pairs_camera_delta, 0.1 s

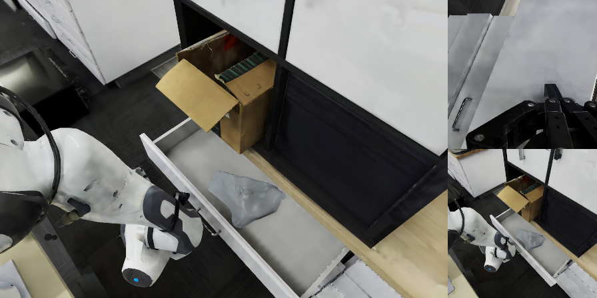R -123 152 983, 20 -39 90, 8 -91 -42, 0. Camera 815, -3 -57 -82

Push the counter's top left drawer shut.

position x=+37 y=-24 z=+23 rotation rx=-0.4 ry=-0.5 rz=+0.9 grip=+1
